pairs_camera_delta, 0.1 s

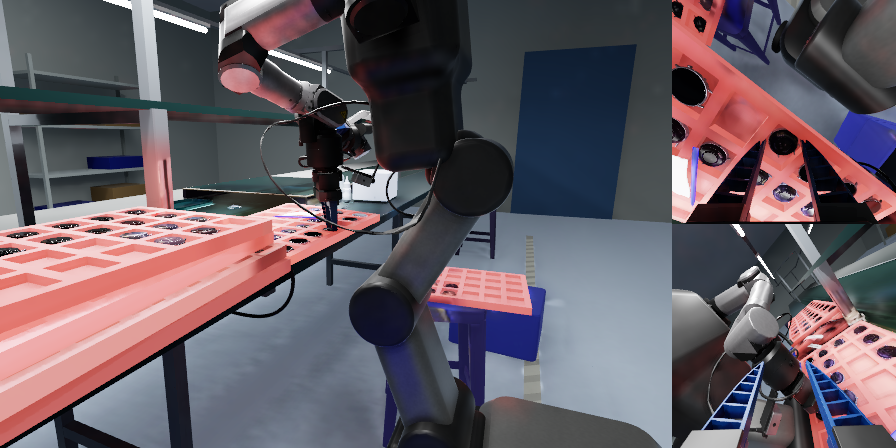R -42 -218 1071, -37 19 -91, -70 59 40, 59. L -14 7 1028, 8 97 24, 25 21 -95, 49. Camera 245, 0 -98 -21

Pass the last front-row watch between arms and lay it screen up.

R: position x=+0 y=+0 z=+0 rotation rx=+0.0 ry=+0.1 rz=-0.1 grip=+1 | L: position x=-1 y=+0 z=+1 rotation rx=+0.1 ry=-0.1 rz=+0.1 grip=-17
